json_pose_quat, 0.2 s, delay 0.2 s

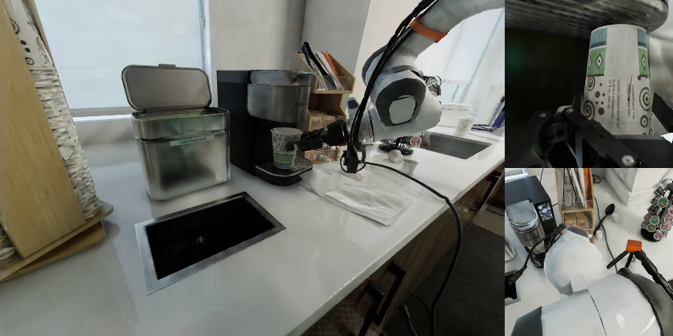R 686 61 128, 78 52 -36, -55 83 1, 75. Camera 265 495 316, 74 -52 -42, -56 -83 4
{"arm": {"position": [0.686, 0.061, 0.128], "rotation": [0.541, -0.234, 0.791, 0.166], "gripper": 0.075}}

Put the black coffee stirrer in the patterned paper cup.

{"arm": {"position": [0.696, 0.063, 0.119], "rotation": [0.546, -0.232, 0.788, 0.164]}}
